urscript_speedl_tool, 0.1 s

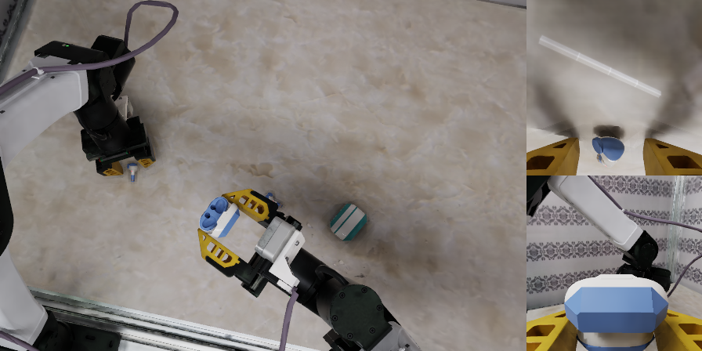R -58 538 83, -81 -20 54, 56 0 83, 44. L -235 765 209, 9 96 -28, 95 0 30, 36. Camera 779, -1 97 24, 100 1 0

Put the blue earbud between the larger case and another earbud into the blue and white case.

speedl(in_tool([0.000, 0.000, 0.000, 0.00, 0.00, 0.00]), a=5) # right
rq_move(163) # right
speedl(in_tool([0.000, 0.000, 0.000, 0.04, 0.02, 0.00]), a=5) # left
rq_move(176) # left
